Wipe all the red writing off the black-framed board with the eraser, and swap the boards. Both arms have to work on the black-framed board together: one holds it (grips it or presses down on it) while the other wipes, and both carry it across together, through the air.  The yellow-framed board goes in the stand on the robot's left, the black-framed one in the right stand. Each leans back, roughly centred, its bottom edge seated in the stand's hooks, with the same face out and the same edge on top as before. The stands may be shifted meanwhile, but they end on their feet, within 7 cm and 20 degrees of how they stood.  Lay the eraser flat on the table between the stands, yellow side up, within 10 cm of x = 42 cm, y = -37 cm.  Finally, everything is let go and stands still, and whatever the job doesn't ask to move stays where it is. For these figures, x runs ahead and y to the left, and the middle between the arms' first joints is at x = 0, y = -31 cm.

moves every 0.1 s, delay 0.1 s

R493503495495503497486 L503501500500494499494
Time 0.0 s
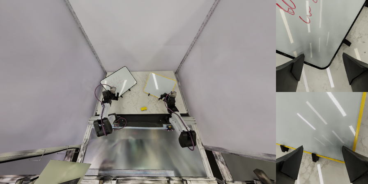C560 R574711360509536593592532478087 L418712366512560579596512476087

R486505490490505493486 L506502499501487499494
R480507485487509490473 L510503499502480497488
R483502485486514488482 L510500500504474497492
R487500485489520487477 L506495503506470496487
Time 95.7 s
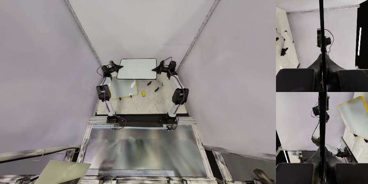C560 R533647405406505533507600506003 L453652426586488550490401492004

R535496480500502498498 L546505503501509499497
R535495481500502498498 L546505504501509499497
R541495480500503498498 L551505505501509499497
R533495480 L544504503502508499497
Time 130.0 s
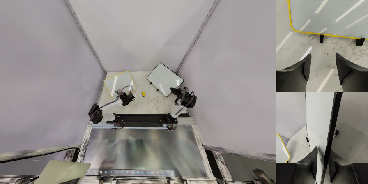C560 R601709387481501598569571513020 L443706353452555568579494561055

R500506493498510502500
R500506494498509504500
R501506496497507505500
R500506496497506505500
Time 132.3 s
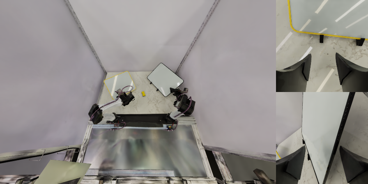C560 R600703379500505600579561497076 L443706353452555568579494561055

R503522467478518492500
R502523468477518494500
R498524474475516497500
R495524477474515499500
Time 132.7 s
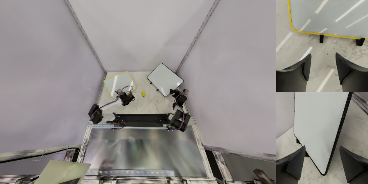C560 R598699371514513598583552481076 L443706353452555568579494561055

R489518486472514501493
R487505494472514500493
R483496506474516499485
R482498511476519498490
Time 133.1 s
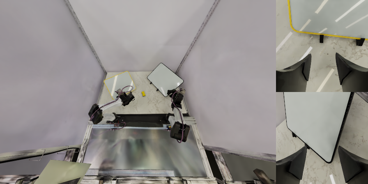C560 R590699370518530594582548469069 L443706353452555568579494561055

R493507507480519498493
R495518509480521497490
R495519510482522496490
R487511516485520496493
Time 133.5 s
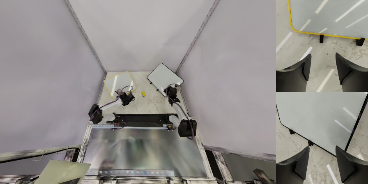C560 R580702374529549582578538450051 L443706353452555568579494561055

R480509519488519494495
R483513517488521493495
R484516515488521491500
R482519513489520489500
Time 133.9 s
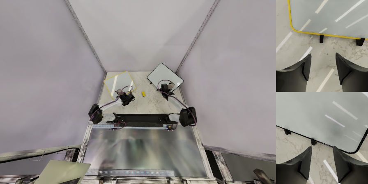C560 R570705380537557574574530440047 L443706353452555568579494561055

R482519512490520487500
R485519509490519486500
R488519508491518485500
R493518505493517485500
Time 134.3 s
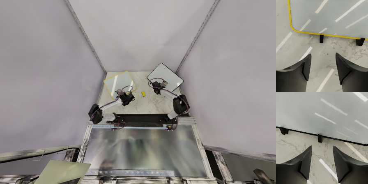C560 R559712386549561562568518429046 L443706353452555568579494561055

R498515502494515485500
R500513500495513485500
R504508499496511486500
R506505500496509487500
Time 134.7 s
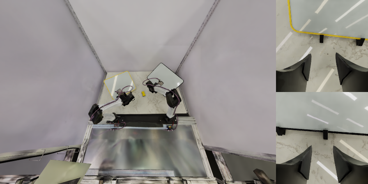C560 R553717389559561553561510421046 L443706353452555568579494561055

R507504499497507488500
R507503500497506488500
R506504500497505488500
R505504500496504488500
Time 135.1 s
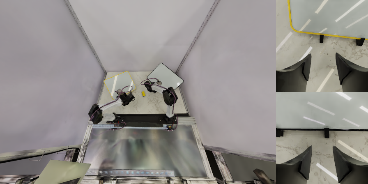C560 R551719390564560548556507417046 L443706353452555568579494561055

R506504500496504488500
R507503500496503488500
R509500499497502489500
R510498498497501489500
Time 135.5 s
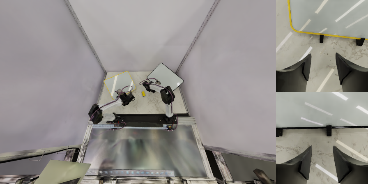C560 R549721390567559545554504416046 L443706353452555568579494561055

R511497498498501490500
R510497499498501490500
R509497500498500490500
R509497500498500490500
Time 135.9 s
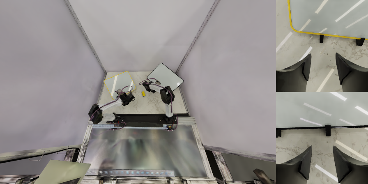C560 R550721390568559545553503415046 L443706353452555568579494561055

R509499499498500491500
R507499498498500494500
R505498498499500496500
R502498499
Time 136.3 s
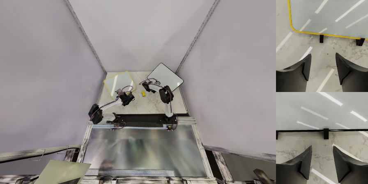C560 R551721390572554544553498415046 L443706353452555568579494561055

hold
hold
hold
hold
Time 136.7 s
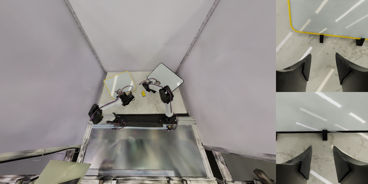C560 R552721390573553544553497415046 L443706353452555568579494561055

hold
R506509501500500501493
R514516502500500501493
R519521504500499501494
R523522505
R523516510
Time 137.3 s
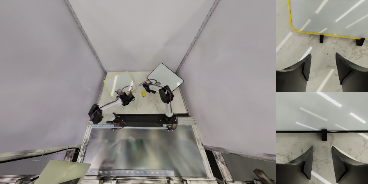C560 R555727390573553543553495416039 L443706353452555568579494561055

R519511514
R512505510501499502462
R508502506501499502462
R505500502500499501476
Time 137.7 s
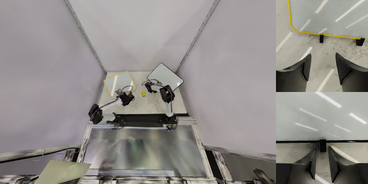C560 R559729392573553543553496415019 L443706353452555568579494561055

R504500501501499502488
R504500501501500502488
R504500501501500502488
R504498497501499502490
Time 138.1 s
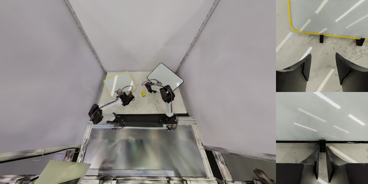C560 R559729392573553544554495416014 L443706353452555568579494561055

R503496493501497502490
R503494486501495502490
R501493480500493502490
R499492475500491502490
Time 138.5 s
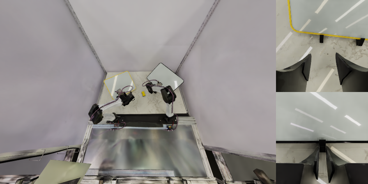C560 R560729390571553547557496418014 L443706353452555568579494561055

R496492474500489502490
R494492475501488502490
R492492477502487502490
R490492479503486502490
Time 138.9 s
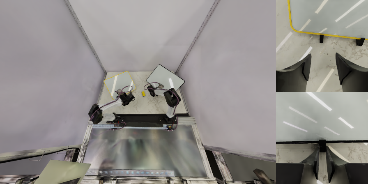C560 R563729381566554552564494424014 L443706353452555568579494561055

R489492481503487503490
R488492489503490503490
R488492492503491503490
R488493495503492503490
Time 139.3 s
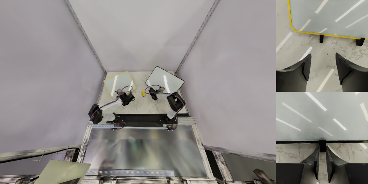C560 R563728373560555558572494431013 L443706353452555568579494561055

R488494493504492502490
R488493494503492503490
R488493497503494503490
R489494498503494503490
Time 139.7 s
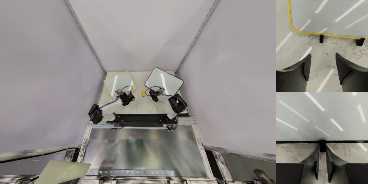C560 R563728370557555561576494435013 L443706353452555568579494561055

R489495498503494503490
R488495496504493502490
R488495497503494503490
R488495500503496503490
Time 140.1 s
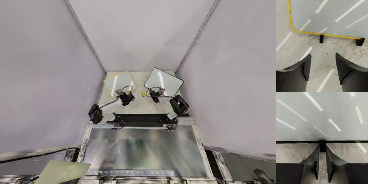C560 R563729367554555564579494439013 L443706353452555568579494561055

R489495503503497503490
R489495504503497503490
R489495504503497503490
R489495504503497503490
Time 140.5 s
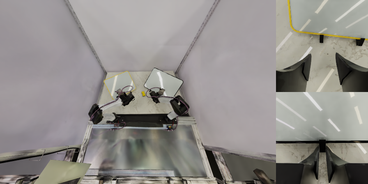C560 R563729367554555564579494439013 L443706353452555568579494561055

R489495504503498503490
R490495504503498503490
R493495505503499503490
R496495505503500502490
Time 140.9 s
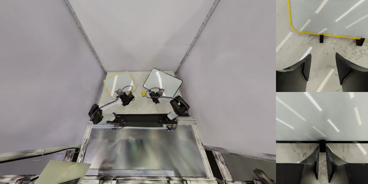C560 R561728367552555565581494441013 L443706353452555568579494561055

R497496505503501502490
R498496505503501502490
R498496505503501502490
R498496505503501502490
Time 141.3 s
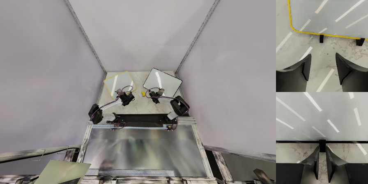C560 R561728367551556566581494442013 L443706353452555568579494561055

R498496504503501502490
R499497504503502501490
R500497503
R500497503
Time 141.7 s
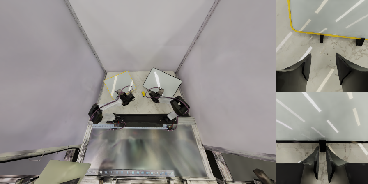C560 R560728367550556566581496442013 L443706353452555568579494561055

R501497502
R501497502
R501497502
R501497502
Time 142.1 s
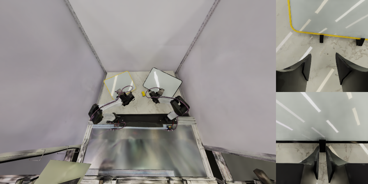C560 R560728367550556566581497441013 L443706353452555568579494561055

R501498502
R501498502
R501498502
R502498502
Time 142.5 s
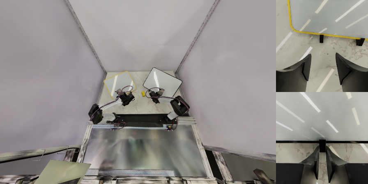C560 R560728368550556566581498441013 L443706353452555568579494561055

R502498501
R503500500
R503500500
R503500499
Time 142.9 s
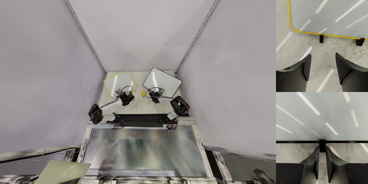C560 R559727368550555567581499441013 L443706353452555568579494561055

R502501499
R502501499
R502501499
R502501499499500499534
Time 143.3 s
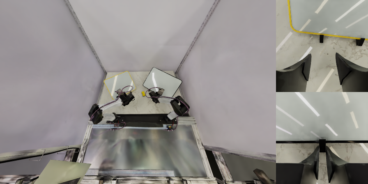C560 R560727368551555567580498441013 L443706353452555568579494561055

R502501499499500499534
R501503498498499499530
R501512490492497500500
R502516486490496499500
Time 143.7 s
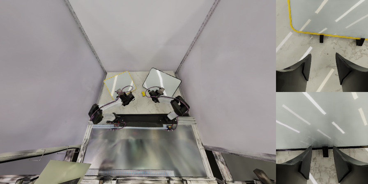C560 R559723372553549570579503438046 L443706353452555568579494561055

R502516486490496499500
R501516486490496499500
R497509480491497499500
R492501476493498499500
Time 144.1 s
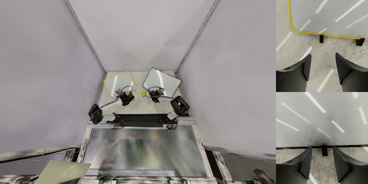C560 R559725370552551568580501439046 L443706353452555568579494561055

R486485472496499500506
R482469472499500501506
R484451480502502503508
R490440486503504502500
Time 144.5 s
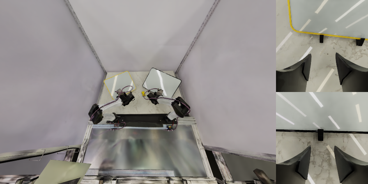C560 R553721361548556568583496444053 L443706353452555568579494561055

R499447490503505500500
R504457490501504498500
R507474492501503497500
R507483495501502497500
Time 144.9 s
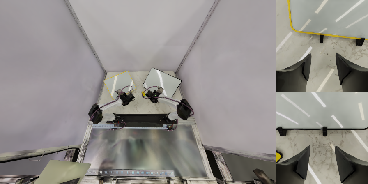C560 R551709359548557567582499442055 L443706353452555568579494561055

R504487500503502498500
R502488503504502499500
R500488504505502500500
R499487505505501501500
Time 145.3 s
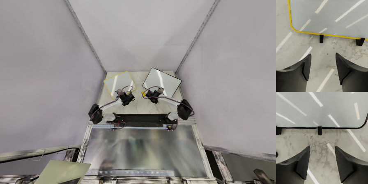C560 R553708357551557565581495441055 L443706353452555568579494561055

R498489505505501501500
R499492504504501500500
R500495502
R501498501
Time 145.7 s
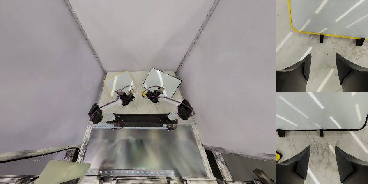C560 R552706358551555567580498441055 L443706353452555568579494561055

hold
hold
hold
hold
